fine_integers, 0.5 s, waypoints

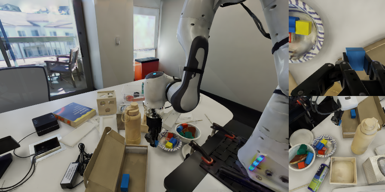R 364 165 119, -7 -2 -100, -32 95 0, 29. Camera 22 541 631, 67 -59 -46, -65 -76 2
36444,16452,11896,5019,-30323,166,2884

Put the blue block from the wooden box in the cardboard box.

31178,31342,10161,11527,-28552,426,0
